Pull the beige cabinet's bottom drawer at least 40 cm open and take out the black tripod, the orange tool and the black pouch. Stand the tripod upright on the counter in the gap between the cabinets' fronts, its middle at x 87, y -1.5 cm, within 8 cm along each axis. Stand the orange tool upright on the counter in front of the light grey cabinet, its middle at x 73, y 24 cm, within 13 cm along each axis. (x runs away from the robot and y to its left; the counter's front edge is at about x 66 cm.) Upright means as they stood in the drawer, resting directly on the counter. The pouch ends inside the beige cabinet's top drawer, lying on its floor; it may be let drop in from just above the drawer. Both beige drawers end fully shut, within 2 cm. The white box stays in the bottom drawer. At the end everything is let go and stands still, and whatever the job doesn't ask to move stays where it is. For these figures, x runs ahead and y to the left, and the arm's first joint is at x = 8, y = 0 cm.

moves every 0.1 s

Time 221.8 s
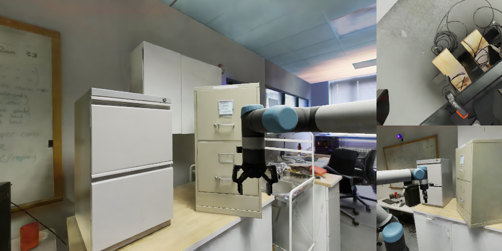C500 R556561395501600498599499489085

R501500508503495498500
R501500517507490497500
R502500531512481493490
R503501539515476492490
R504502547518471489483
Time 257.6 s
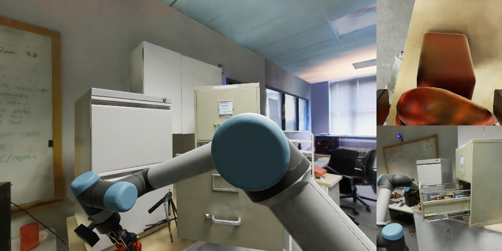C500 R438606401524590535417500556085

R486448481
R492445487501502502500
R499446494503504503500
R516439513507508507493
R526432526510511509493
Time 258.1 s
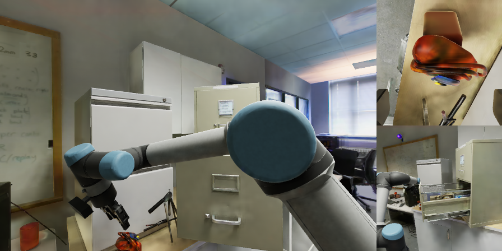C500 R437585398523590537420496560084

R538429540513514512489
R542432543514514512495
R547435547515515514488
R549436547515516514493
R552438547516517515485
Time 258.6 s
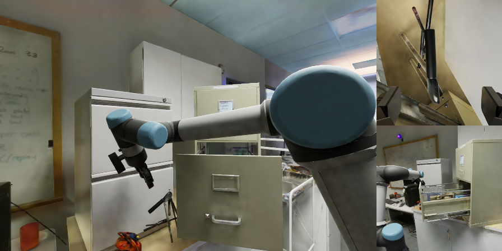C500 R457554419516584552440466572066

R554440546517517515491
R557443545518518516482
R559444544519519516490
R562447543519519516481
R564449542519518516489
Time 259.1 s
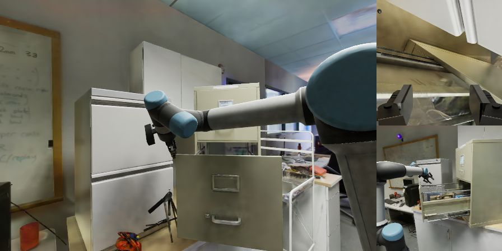C500 R485526442515568572477431569042

R567451541517516515479
R568453540515514514489
R570455539512511511490
R571457538510509509500
R573460536507507506500
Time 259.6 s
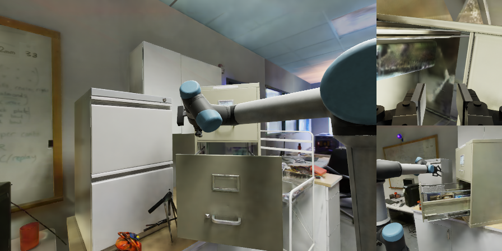C500 R517506461518554582504416555027

R574462536505505504500
R571466535504503503500
R568468535504503503500
R553476530503502502500
R541483526502502501500
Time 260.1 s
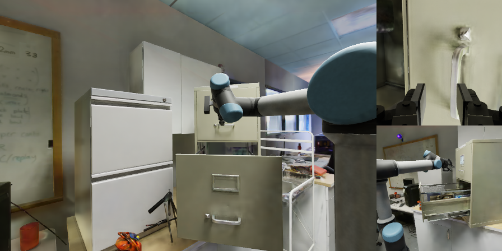C500 R547493477521551584511414549027

R523497524
R514507526
R506513525
R505512523
R502506513
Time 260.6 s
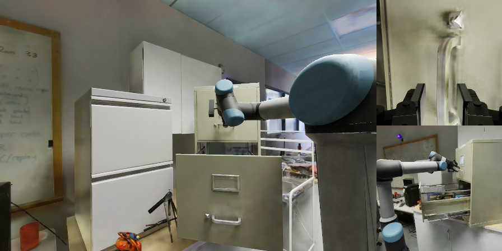C500 R553496488521550584511413549027

R500501506
R499498500
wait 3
R500500501500499501493
R501501503500499501493
R501501502500500500487
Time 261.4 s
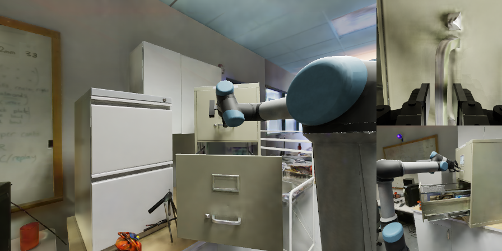C500 R553497490520550584512414549020

R500501500500500500494
R500500498500500500489
R499500498500500500494
R498500489500500500486
R496500481500500500488
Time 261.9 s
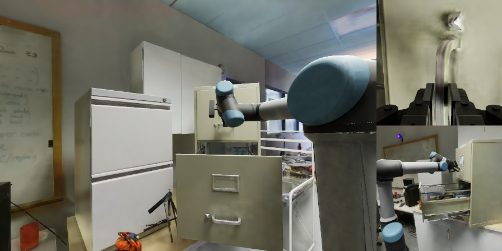C500 R553497489520550584512413549012

R493500468500500500488
R491500461500500500488
R489500451
R488501446
R488501449
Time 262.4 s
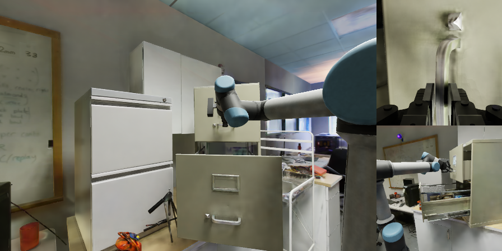C500 R548497469520550584512413549012

R490500455
R493501467
R495501474
R497501486
R499501493
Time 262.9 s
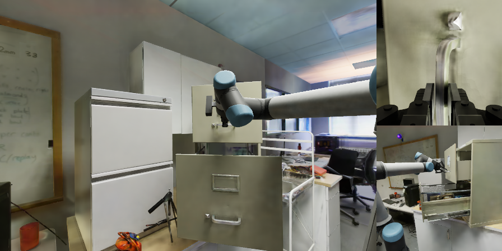C500 R545497457520550584512413549012

hold
hold
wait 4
R500501499500501499515
R500501499500501499515
R499499488498500500517
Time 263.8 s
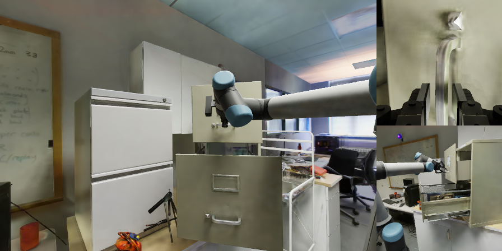C500 R545497456521550584512413549023

R498497477497500501509
R502513470491500502510
R507531471485501502508
R515559476477501503522
R520573480474502504514
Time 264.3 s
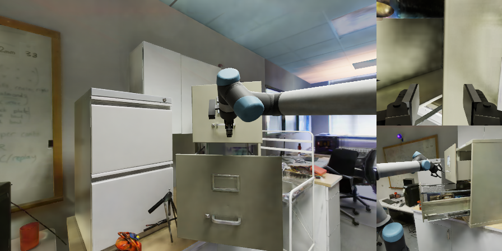C500 R547507445519565574514424563037

R525586485470502505529
R526587488469502505517
R527589492468503505534
R527589493468503505522
R526581495470503505518
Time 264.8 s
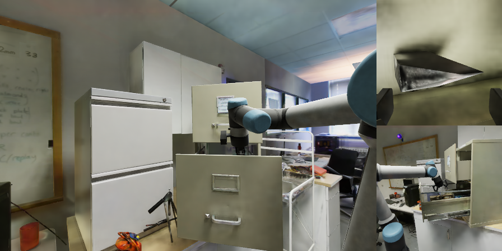C500 R559547440515593533522464591078

R523574495473502505506
R517555496480502503500
R513541496485501502500
R506520498493501501500
R503510499497500501500
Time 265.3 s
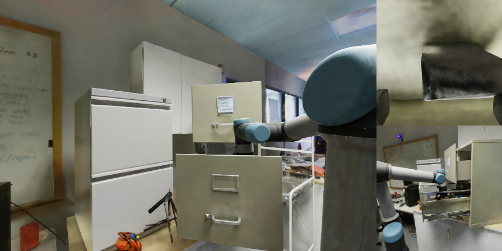C500 R566570439510599503525494597085

R500502500
hold
hold
hold
R503509503
R505517506500499500500
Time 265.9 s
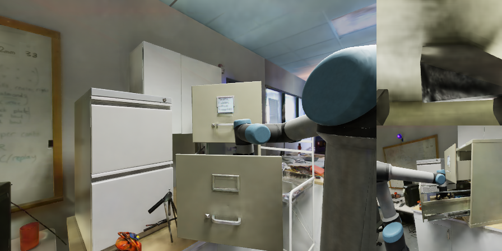C500 R566571439510599503525494597085

R506524507500498500500
R505524506
R504521503
R503518502
R502510501499499500485
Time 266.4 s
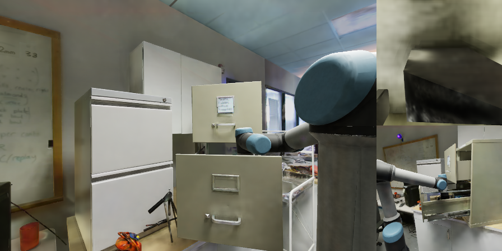C500 R568581441510599503523494597084

R501505501499499500485
R500501500500500500460
R500501500500500500460
R500500500500500500460
R500500500500500500460
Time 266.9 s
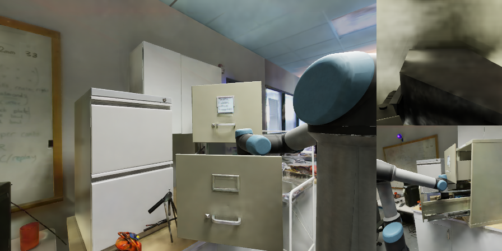C500 R569582441510599503523495597052

R500500500500500500460
R500500500500500500460
R500500500500500500460
hold
hold
R498488497
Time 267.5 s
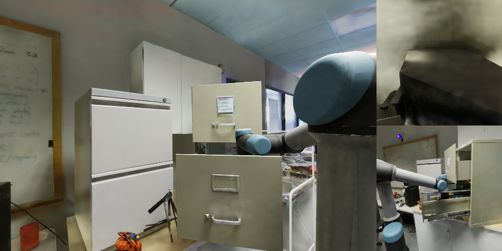C500 R569582441510599503523495597051

R496476494501501500490
R489454492503504501490
R483440492505507501490
R473425493508511502490
R468420493511513503490
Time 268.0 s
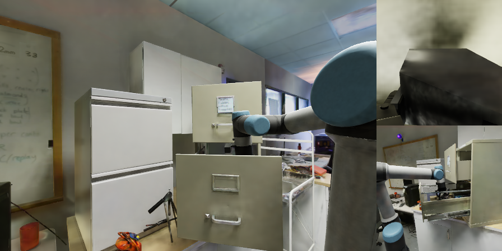C500 R563562438509599507531491595051

R465417494513515505490
R466417494513516505490
R471415494513517507490
R475414493514517508490
R483412492515517510490
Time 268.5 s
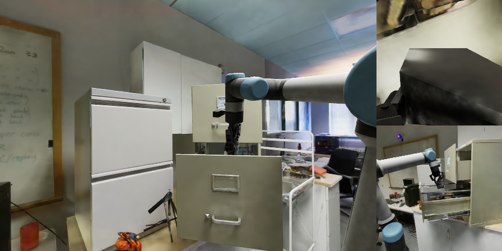C500 R548520435503596528558476578050

R487411491516516510490
R493410492516516511490
R494410494517516512490
R496410498517517513490
R496409501517517513490
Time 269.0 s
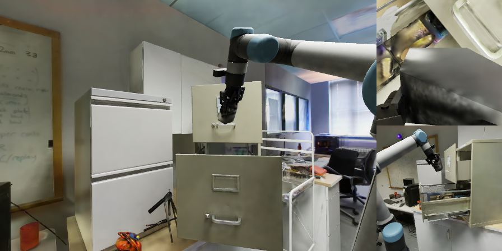C500 R545479433496586552581472552050

R497410507517518512490
R498411511518518512490
R500414521519519513490
R502416528519520515490
R504431538517521514490
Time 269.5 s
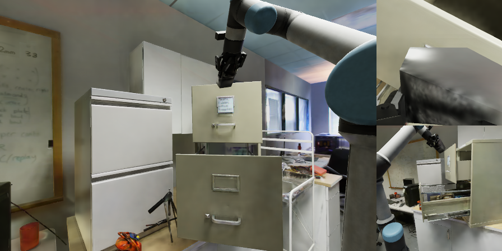C500 R545440442500567574597481517050

R505445542515520513490
R507473550511520511490
R508491555508519510490
R509516556504518508490
R509526554502516507490
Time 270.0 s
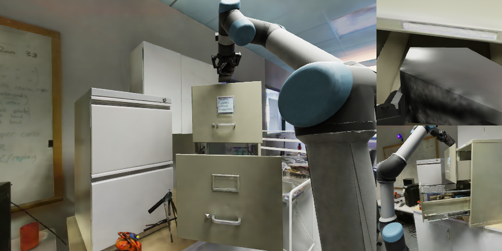C500 R548433465514557581599496486050

R507528541500511505490
R505522530500508503490
R503512514500503501490
R501505506
hold
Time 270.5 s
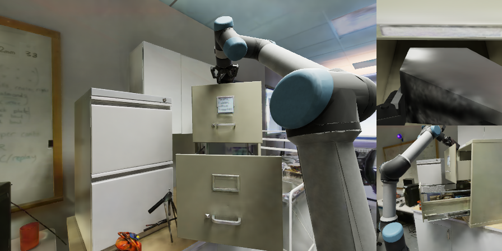C500 R549441475519558580597500477050

hold
hold
hold
R501499500500501500534
R501499500500501500534
R500500500500500500534
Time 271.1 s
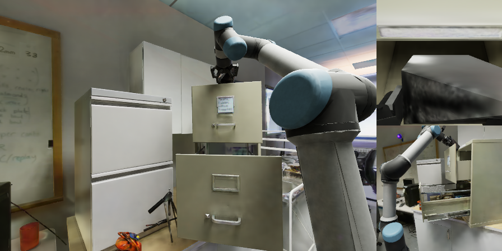C500 R550440475519558579597500476063

R499500500500500500528
R497494489500499499515
R495487479500499498500
R493484467499495492494
R492484463499491487495
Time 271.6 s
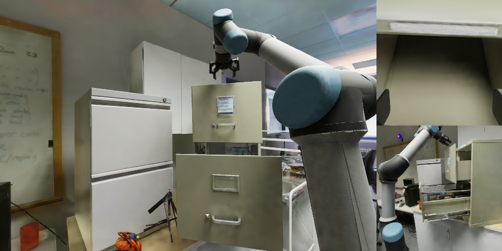C500 R548436467520557580598494480081

R493493463498485479485
R494503467498482474490
R495521470496479468474
R494533471496478466483
R494551473494478465468
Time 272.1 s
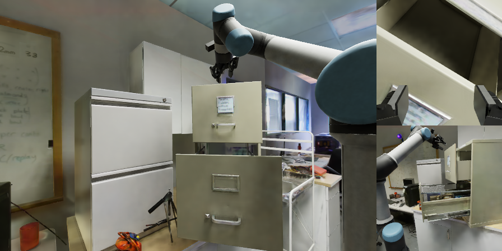C500 R544444453520552583586450511053

R494561476493479465482
R496570480492480464475
R496571483492479464489
R498570488493479466491
R498567491493480467500
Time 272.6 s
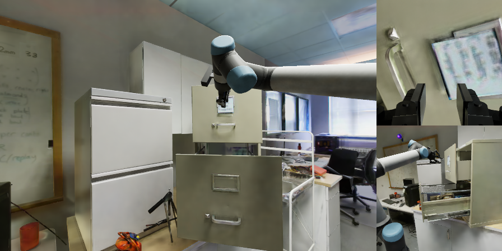C500 R542476446521551584538417541027

R500557499495484474500
R501548504495487479500
R505533515497493489500
R507524523499497495500
R507516526
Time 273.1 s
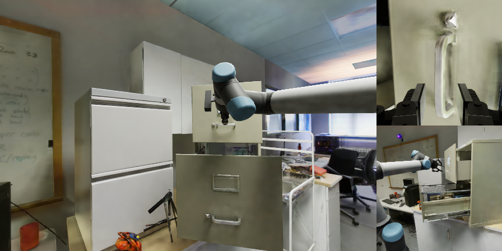C500 R544493451520550584512413548027

R506515523
R503510513
R501506505
R500503500
R500502500
R500502500
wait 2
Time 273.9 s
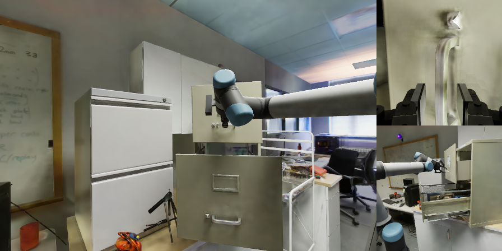C500 R545496456520550584512413548027

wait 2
R500502503500500500493
R501503505500500500493
R501502504500500500487
R501501502500500500494
R500500502500500500489
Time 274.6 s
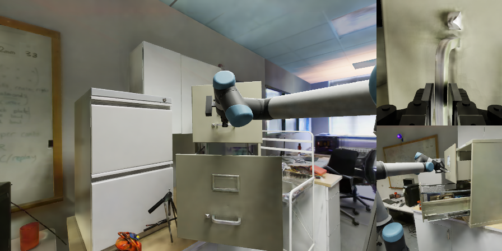C500 R545497457520550584512413548014

R501500503500500500494
R504500514500500500486
R506499525500500500488
R511499543500500500488
R513499553500500500488
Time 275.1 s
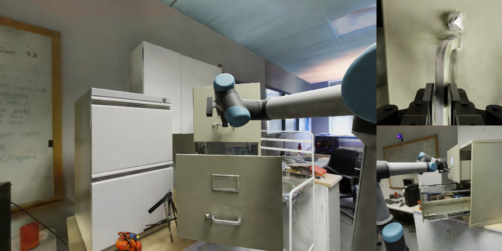C500 R547497464520550584512413549012

R514499559
R514499557
R511499545
R508499534
R504499517
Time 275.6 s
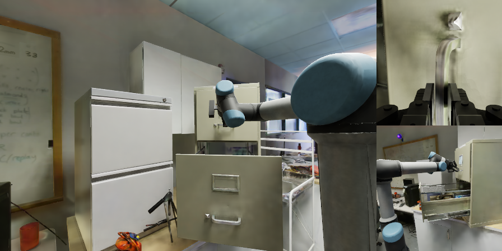C500 R552497487520550584512413549012

R502499508
hold
hold
R500499501500500500515
R500499501500500500515
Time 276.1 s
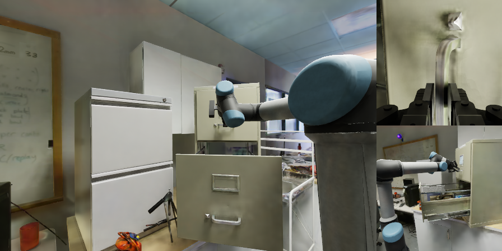C500 R553497488520550584512414549016

R498495490500500500515
R495491478500500500508
R489490455500499501500
R486492441500498502500
R483498425500496504500
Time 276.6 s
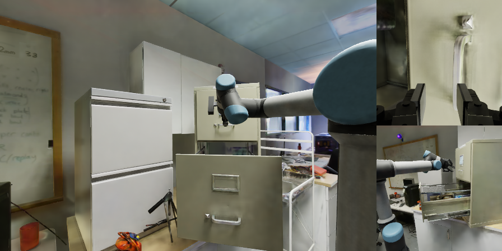C500 R549495472518551584512414549027

R482502419500495504500
R481507414501494505500
R480508415501494504500
R481511415500494505500
R481512415500494505500
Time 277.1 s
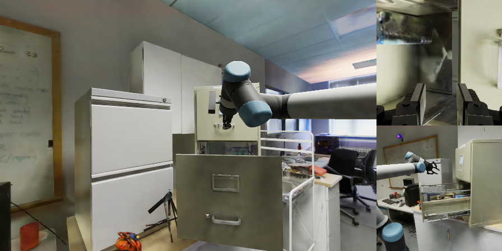C500 R540498437507551586513414550027

R483515415500493505500
R483517416500493505500
R484521417500492505500
R484525418500492505500
R487539425501492505500
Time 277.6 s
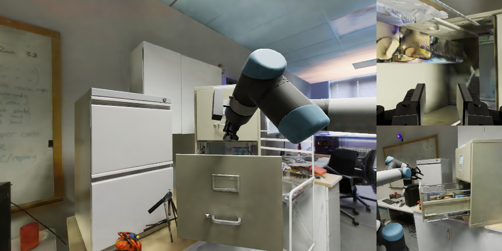C500 R532508395491551585514416552027

R490550432500493505500
R495566449500494504500
R497574460500495502500
R501582477501497501500
R502583484501498501500
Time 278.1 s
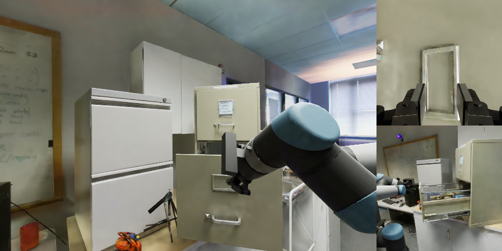C500 R530541375482550584513416553027

R503581492
R502578494500498501500
R501561501
R500546505
R497529515
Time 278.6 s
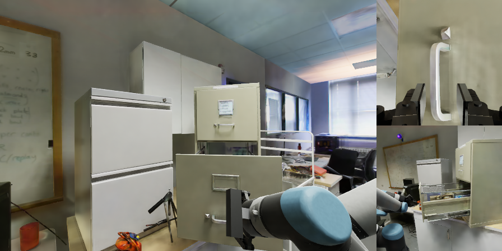C500 R530568374479550584514416553027

R496522522
R495515525
R495513522
R497508512
R499504505
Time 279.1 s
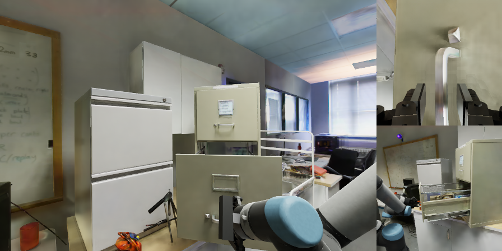C500 R528576384480550584513416553027

hold
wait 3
R501501501500500500493
R500502503500500500493
R500501503500500500487
R500501502500500500494
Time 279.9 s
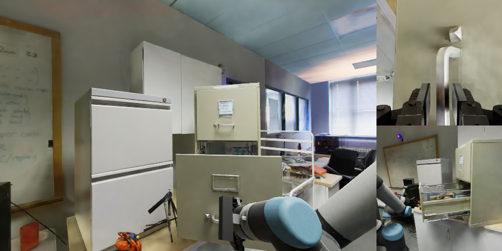C500 R528577384480550584513416553017

R501500502500500500488
R500500503500500500494
R503499513500500500486
R505499522500500500488
R509500538500500500488
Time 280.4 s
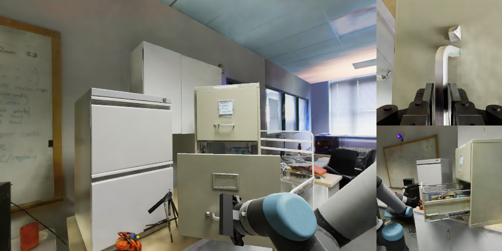C500 R529577390480550584513416553012

R511500547500500500488
R514499559
R515499565
R516499570
R517499571
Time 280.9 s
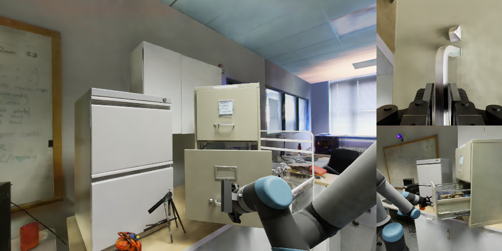C500 R536577417480550584513416553012

R516499570
R516499570
R516499570
R516499571
R516499571
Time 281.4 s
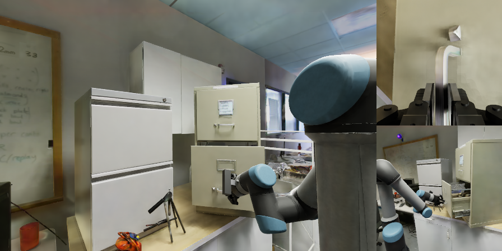C500 R544577449480550584513416553012

R516499570
R516499569
R516499569
R514499561
R512499554
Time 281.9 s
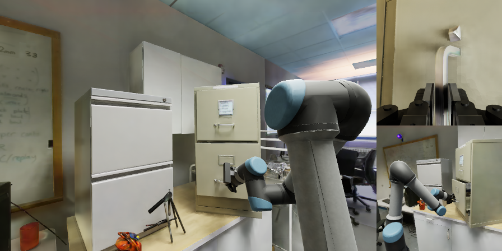C500 R551577477480550584513416553012

R508499540
R506499531
R503499516
R500499507
R499499502
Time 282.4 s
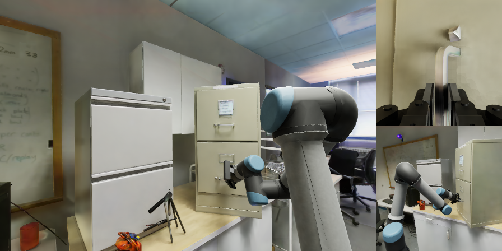C500 R553577489480550584513416553012

R499499502
R499499501
R499499501
R499499501
R499499501
R499499501501500501515
R499499501501500501515
R497493490499499500516
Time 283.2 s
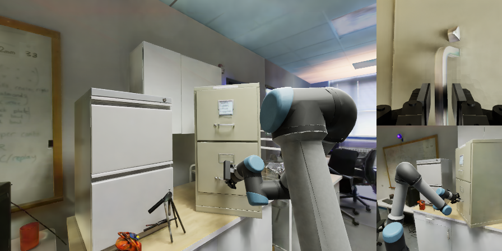C500 R553577489480550584514416553019

R495487478497498498509
R477482465491494495507
R460481460486491492506
R439482459479488488513
R430484462477487486508
